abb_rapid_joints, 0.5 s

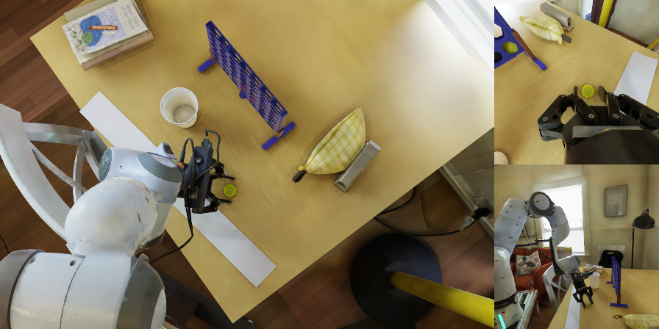R joints 18 28 0 -138 -79 133 -18, 448 14 13, 25 -66 -70, -93 -36 0, 54. Camera 400 -70 1266, 10 6 -99, 49 -87 0
MoveAbsJ [18.5,27.9,0.3,-137.9,-78.8,132.9,-18.5], vmax, fine, tool0;
g_MoveTo 53.9;

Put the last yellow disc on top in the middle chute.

MoveAbsJ [18.3,26.9,0.5,-138.3,-78.0,133.0,-19.3], vmax, fine, tool0;
g_MoveTo 17.3;
